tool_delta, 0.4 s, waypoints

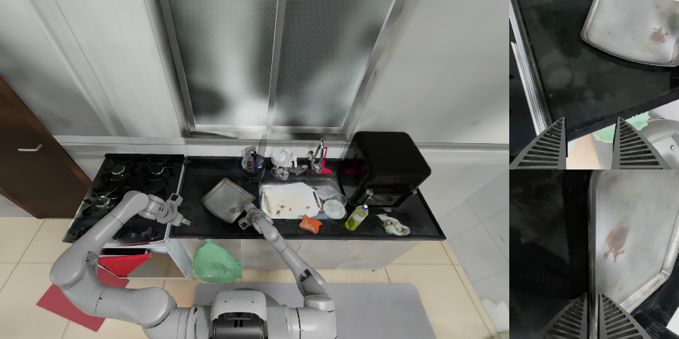R -7 1246 724, -22 71 67, -61 -64 47, 12. L -341 1113 557, 10 95 29, 94 1 -34, 64. Camera 1268, 2 77 63, 100 -3 0

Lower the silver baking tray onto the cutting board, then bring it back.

R501501503499500499499 L500501500499500500502
